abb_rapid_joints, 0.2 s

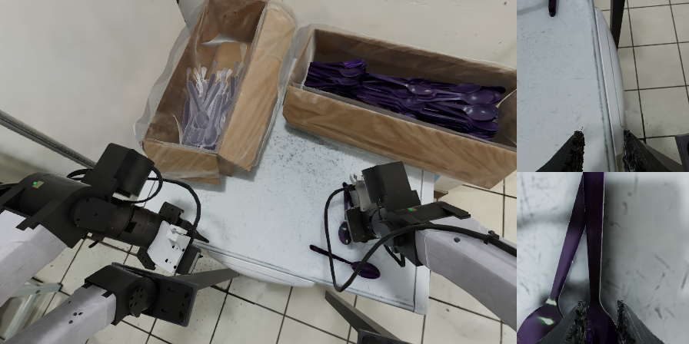R joints 24 97 39 -20 0 1, 257 -159 23, 19 7 -98, 39 -92 1, 21. L joints -5 60 36 -68 39 96, 119 154 153, -9 -62 -78, -98 18 -3, 27. Camera 131 -10 613, 31 18 -93, 22 -97 -11
T_ROB_R: MoveAbsJ [24.1,97.0,38.8,-20.2,-0.1,0.8], vmax, fine, tool0;
T_ROB_R: g_MoveTo 20.6;
T_ROB_L: MoveAbsJ [-5.3,59.9,36.2,-67.9,38.8,96.1], vmax, fine, tool0;
T_ROB_L: g_MoveTo 27.0;

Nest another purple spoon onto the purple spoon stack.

T_ROB_R: MoveAbsJ [24.3,99.0,40.8,-19.6,-0.4,0.5], vmax, fine, tool0;
T_ROB_R: g_MoveTo 19.4;
T_ROB_L: g_MoveTo 26.6;
